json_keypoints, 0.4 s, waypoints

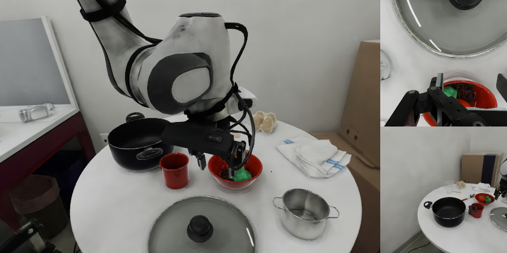R 515 -179 127, 13 1 -99, -1 100 0, 71. Camera 141 -357 456, 75 49 -44, 51 -86 -8
{"arm": {"points": [499.1, -179.8, 245.9, 515.8, -224.3, 126.8, 514.7, -133.8, 127.2]}}

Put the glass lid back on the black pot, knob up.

{"arm": {"points": [427.2, -180.9, 239.4, 433.8, -225.3, 119.4, 431.1, -135.4, 119.7]}}
